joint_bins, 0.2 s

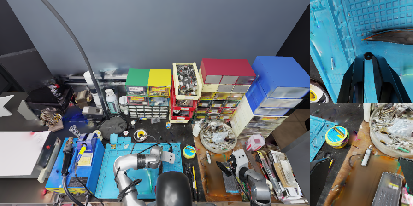R joints 12 -75 -73 -21 75 82 35, 228 -273 163, 73 35 -58, 38 -92 -7, 82. L joints -105 48 -76 -24 -23 75 -62, 273 45 49, 18 -10 -98, -96 19 -19, 9. Camera -74 66 935, 65 0 -76, 1 -100 0

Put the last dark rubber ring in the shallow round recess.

128 128 128 128 128 128 128 255 126 94 120 173 144 98 135 0
